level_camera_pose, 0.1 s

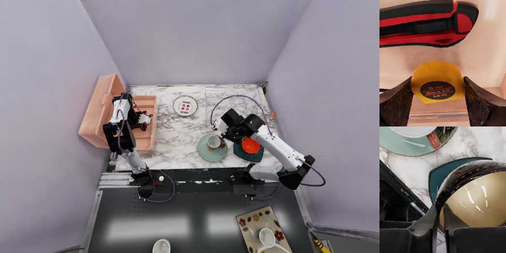R 237 750 336, -10 96 24, 44 -18 88, 7. L -373 847 493, 8 100 -1, -7 0 -100, 62. Camera 950, 0 87 49, 100 0 0
R559687334490596524544482588007 L407712373508600499493500400062

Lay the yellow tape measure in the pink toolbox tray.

R559687334490596524544482588000 L406715373508600498492499400050
